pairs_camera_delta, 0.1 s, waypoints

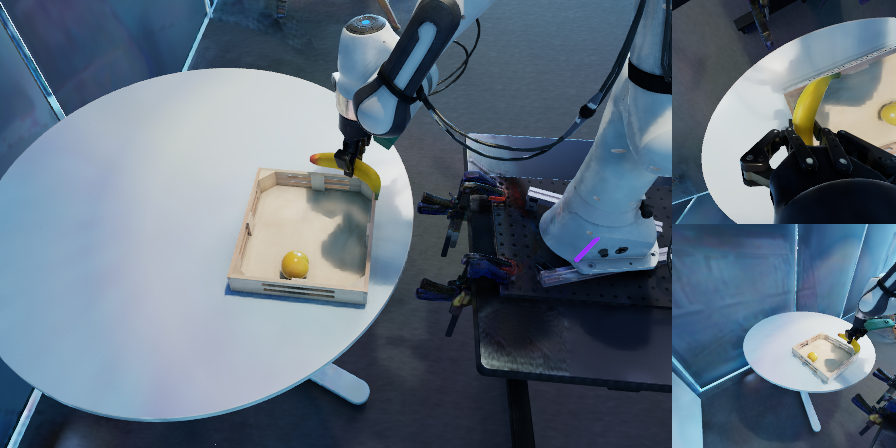R 38 -128 1101, -3 60 80, -50 69 -53, 33. Camera 906, 0 -60 -80

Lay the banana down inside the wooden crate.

position x=-41 y=+41 z=-25 rotation rx=+0.3 ry=+1.7 rz=-0.7 grip=-33
